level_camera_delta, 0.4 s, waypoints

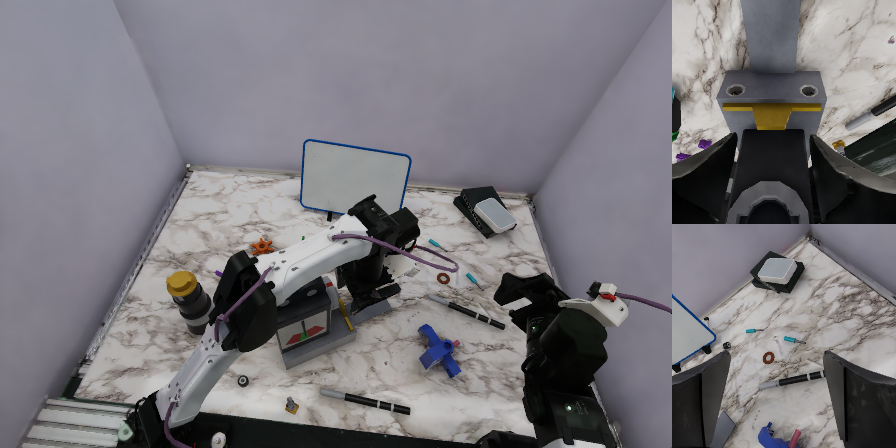R 385 584 314, 42 18 89, 78 42 -46, 87. L 54 697 360, 3 100 1, 41 0 -91, 66. Camera 810, 2 78 63, 100 -3 0

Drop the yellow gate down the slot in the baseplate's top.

R500500500 L494519501501500499491
